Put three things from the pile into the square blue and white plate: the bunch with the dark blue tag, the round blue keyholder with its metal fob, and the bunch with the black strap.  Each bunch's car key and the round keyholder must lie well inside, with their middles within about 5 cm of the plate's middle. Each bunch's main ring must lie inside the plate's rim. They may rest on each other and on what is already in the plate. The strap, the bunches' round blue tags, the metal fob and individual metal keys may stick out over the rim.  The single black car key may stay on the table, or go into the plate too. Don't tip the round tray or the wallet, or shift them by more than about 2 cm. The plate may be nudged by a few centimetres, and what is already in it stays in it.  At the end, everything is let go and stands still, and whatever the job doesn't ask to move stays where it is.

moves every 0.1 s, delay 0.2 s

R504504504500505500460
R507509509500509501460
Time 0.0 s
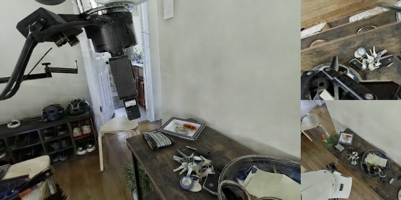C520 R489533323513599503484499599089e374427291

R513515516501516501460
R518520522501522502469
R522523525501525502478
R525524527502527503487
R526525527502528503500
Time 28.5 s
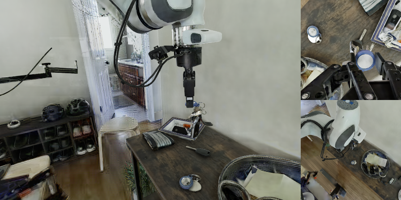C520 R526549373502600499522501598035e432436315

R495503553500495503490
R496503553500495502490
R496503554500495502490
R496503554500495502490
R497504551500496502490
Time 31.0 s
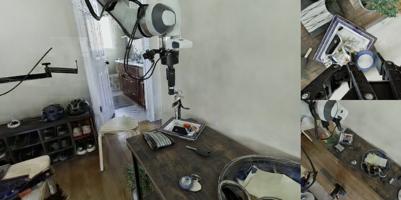C520 R518553416500600500507500600035e442449331

hold
R499498499
R499498498
R499499498
R499499498
R499499498
R499499498
R499499498
R499499498
R499504499
R498508499
R498519500
R499528501
R504536499
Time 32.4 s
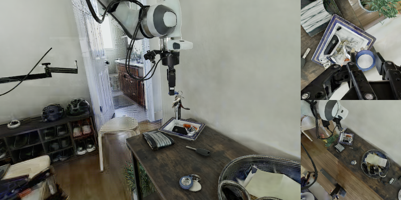C520 R518554416499600499507501600035e443450332

R509540498
R515541493
R519539488
R521537485
R521535485
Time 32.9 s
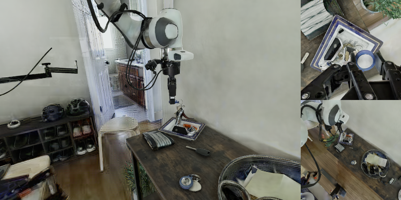C520 R520565414499600498508502600035e446453332

R516526490502497499490
R514525492502496499490
R512523493501496499490
R510521495501497499490
R510522496501497499490
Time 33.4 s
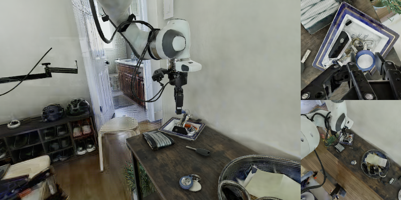C520 R525573408499600499509501600035e450457332

R509521497501497499490
R509520498502497499490
R509519498502497499490
R508515500502497499490
R508515500501497499490
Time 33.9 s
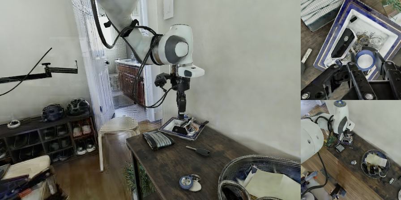C520 R527578406499600499509501600035e451459332

R508514500501497499490
R509515500501497498490
R509514501502497498490
R508512501502497498490
R507511502501497499490
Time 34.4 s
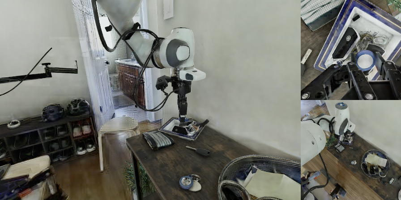C520 R527580405499600499509501600035e452460332

R506509502501497499490
R506508502501497499490
R506508502501497499490
R505507502
R504506502
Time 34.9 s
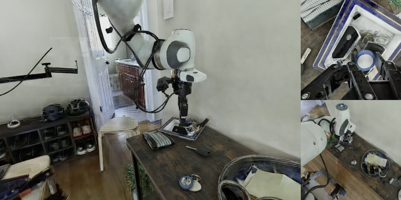C520 R528582405499600499507501600035e453460332

R502504503
R500502503
R499500503
R499499502
hold
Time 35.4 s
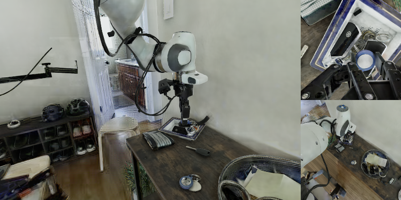C520 R529583405500600499506501600035e453462332

hold
hold
hold
R499499499500501500515
R499499499500501500515
R499499499500500500515
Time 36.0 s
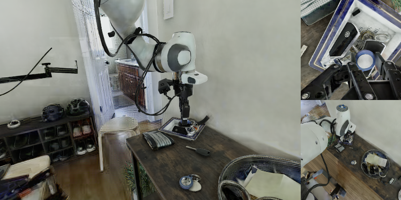C520 R529583406500600500506500600035e453462333

R499499500500500500509
hold
hold
hold
hold
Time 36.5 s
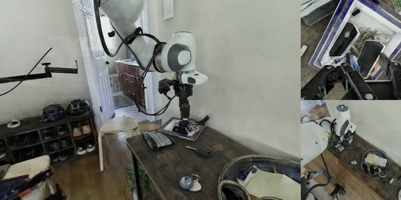C520 R529583406500600500506500600051e453461332

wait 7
R499492499
R499486499
R497473489500499500500
R494463478500498501500
R490469462499497502500
R486478450499497502500
R482489443499497502500
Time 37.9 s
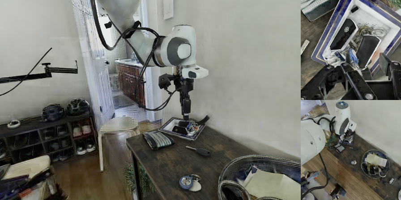C520 R531575404502600501505499600051e451457330

R483497456499497502500
R482500459500497501500
R483501460500497501500
R483500456501497500500
R486499465501497500500
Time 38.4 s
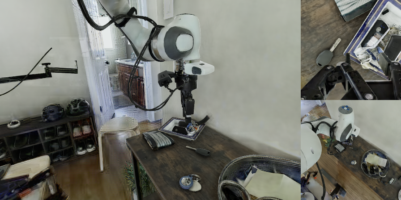C520 R528572387500600499503501600051e446449323

R486498462501497500500
R485498460501497500500
R484498456501496500500
R487498465501497500500
R487498463500497500500
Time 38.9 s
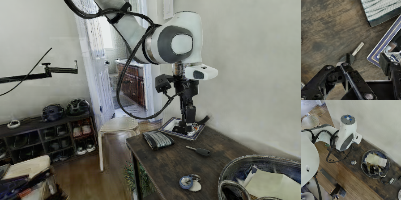C520 R525573372499600500501500600051e442443317

R487498462500496500500
R486498457501496499500
R488498466501497499500
R488499463501497499500
R488500462500496499500
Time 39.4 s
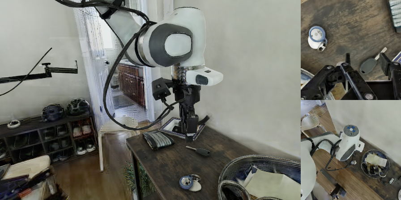C520 R523573357499600500498500600051e438439312

R487501459500496500500
R489501467500497500500
R491506473
R492510480
R493513484
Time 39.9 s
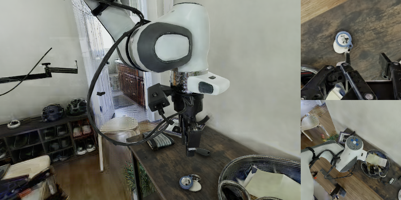C520 R520574343499600499497501600051e435436308

R494514486
R496512488
R497510492501497499500
R499510495501497499500
R499511497
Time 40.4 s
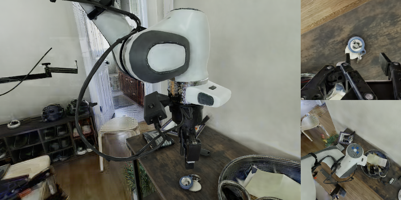C520 R518578337499600499496501600051e435436306

R500512497
R500513497
R501513498
R501511499
R502509500
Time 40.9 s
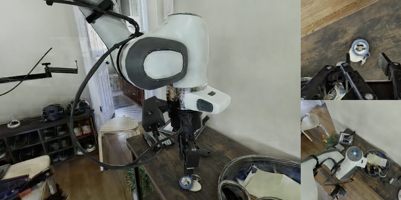C520 R517580336500600500496500600051e435436306

R502507501
R502505501
R502505501
R502505501
R502504501
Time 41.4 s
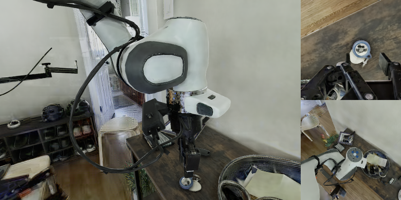C520 R517581335500600500496500600051e436437306

R502503501
R501502501
hold
hold
R502499501
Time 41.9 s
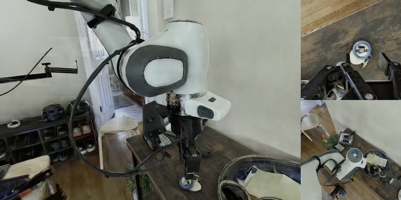C520 R517583335500600500494500600051e437437306

R502499500
hold
hold
hold
hold
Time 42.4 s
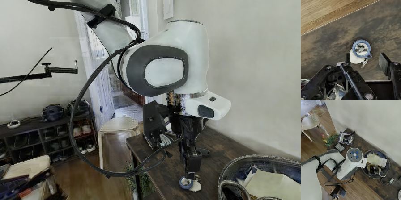C520 R518583336500600500494500600051e438438306

hold
R499506500500498501500
R499512500500495501500
R499518500500493500500
R500520500500492500500
R501518500500493500500
R502516499501495500500
R503513499501497499500
R503511498
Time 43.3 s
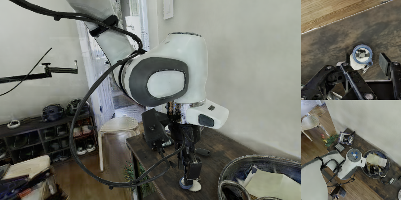C520 R517589336499600500487500599051e441440306

R502507498
R502507498
R503508498
R503508497
R502507497
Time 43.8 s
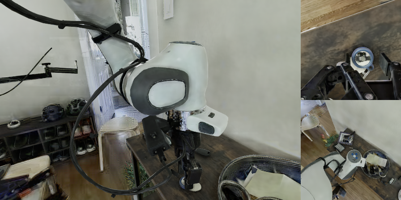C520 R517592336499600501486499599051e444442306

R502505497
R502502497
R502500498
R502500498
R502500498
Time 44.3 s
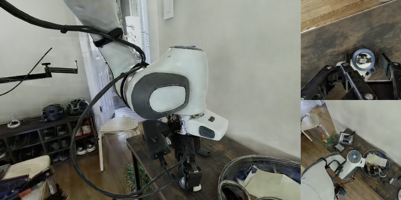C520 R517594336499600501486499599051e445443306

hold
hold
hold
hold
hold
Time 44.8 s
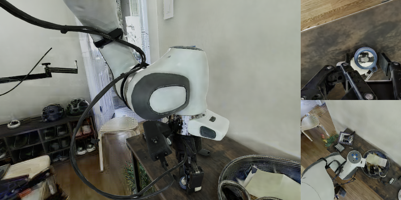C520 R518594335500600500485500599051e445443306

R499500500500500500460
R499500500500500500460
R499500500500500500460
R499500500500500500463
R499500500500500500464
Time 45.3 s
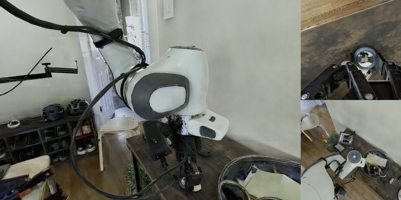C520 R518594335500600500485500599037e445443306

R499500500500500500464
R499500500500500500464
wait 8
R499494500500498500490
R499488501500495500490
R499474502500488500490
R499461503500483501490
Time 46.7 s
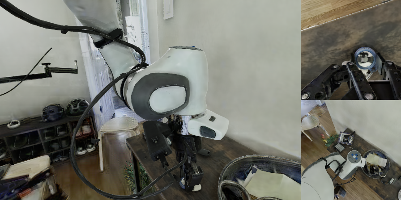C520 R518594335500600500483500599037e444442306

R498448504500479501490
R497441503500477502490
R496439509500476502490
R496442515500475502490
R497453527500475502490
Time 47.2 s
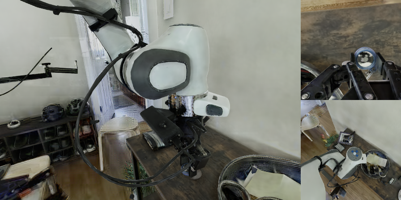C520 R519580338501600500458501591037e438438305

R499463537500476502490
R499476530500483502490
R501486534501483502490
R503492538500481503490
R504495531500485503490
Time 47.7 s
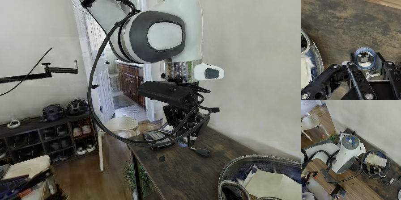C520 R519568348502600500434502575037e431434307

R507497537500483503490
R509499540500480502490
R509499532500484502490
R510499536499483502490
R510499539499481502490
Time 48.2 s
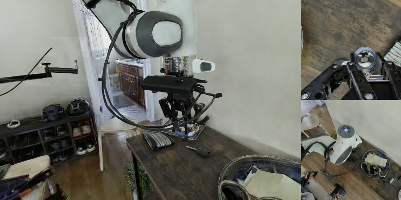C520 R519567362501600501418501558037e434436309

R510498532499484502490
R510498537499483502490
R511498540499481502490
R510498533499484502490
R510498537500483502490
